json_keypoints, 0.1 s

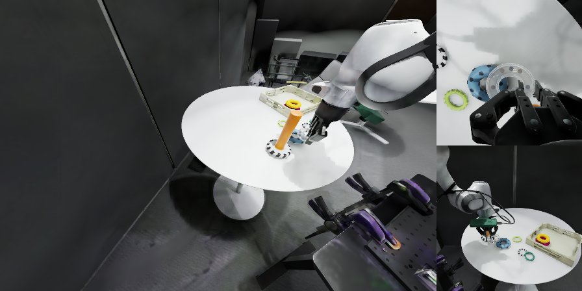R 468 17 78, 1 -1 -100, -67 74 -2, 24. Camera 278 509 437, 63 -29 -72, -42 -91 1
{"arm": {"points": [466.8, 18.5, 197.8, 483.0, 0.6, 78.2, 453.5, 33.2, 77.4]}}

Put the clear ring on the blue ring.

{"arm": {"points": [502.8, 5.6, 193.3, 509.5, -2.4, 73.3, 495.9, 12.6, 73.3]}}
